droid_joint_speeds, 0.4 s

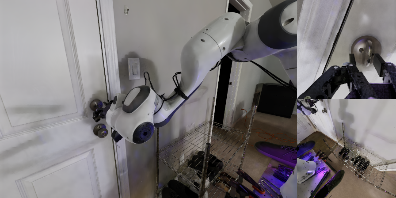R joints 28 32 23 -100 -131 118 114, 657 502 351, 100 8 -1, -7 92 -38, 35. Camera 70 629 533, 79 -55 -27, -58 -82 -3

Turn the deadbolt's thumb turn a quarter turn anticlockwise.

[0.00, 0.02, -0.01, 0.03, 0.00, 0.01, -0.01, 0.60]
